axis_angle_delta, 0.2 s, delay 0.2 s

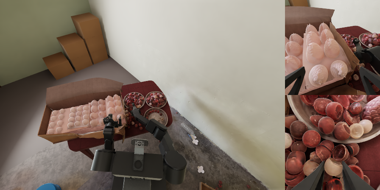R 571 95 42, 51 11 -85, 37 -92 10, 31. L 364 247 284, 93 2 -36, 3 -100 1, 99. Camera -110 -20 1204, 63 4 -78, 7 -100 1

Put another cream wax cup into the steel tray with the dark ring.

right position: 0.7 -0.3 3.0; rotation: -0.77 0.24 -0.59 0.1; gripper: 2.6
